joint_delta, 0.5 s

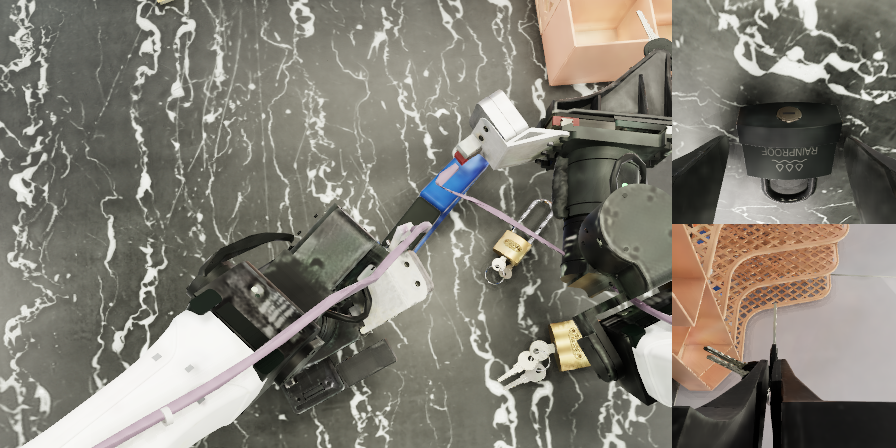R joints 20 97 29 66 32 -89, 416 -283 166, 98 -21 -2, 2 1 100, 4. L joints -49 108 70 -40 4 17, 228 38 17, 9 -22 -97, -92 -40 0, 76. Camera 160 10 750, 24 -3 -97, -10 -100 1

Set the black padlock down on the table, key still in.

R500500500500500500496 L500499500501500498448
